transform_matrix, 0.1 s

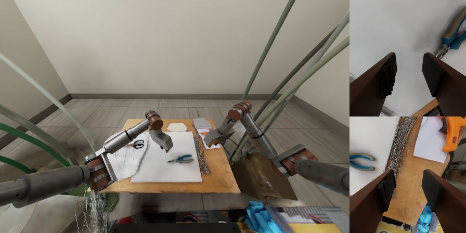R 619 -228 126, 23 10 -97, 36 -93 0, 37. L 630 62 70, 4 -19 -98, -66 -74 12, 34. Base. Camera 152 2 699, 79 0 -61, 0 -100 0
right matrix: 0.902 0.363 0.234 0.619 0.351 -0.932 0.095 -0.228 0.253 -0.004 -0.968 0.126; gripper: 0.037
left matrix: 0.749 -0.662 0.043 0.630 -0.644 -0.741 -0.191 0.062 0.158 0.115 -0.981 0.070; gripper: 0.034
base: 0.000 0.000 0.000

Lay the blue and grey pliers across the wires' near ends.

right matrix: 0.902 0.362 0.235 0.619 0.349 -0.932 0.096 -0.227 0.254 -0.005 -0.967 0.126; gripper: 0.036
left matrix: 0.581 -0.813 0.039 0.614 -0.795 -0.578 -0.186 0.038 0.174 0.077 -0.982 0.066; gripper: 0.033
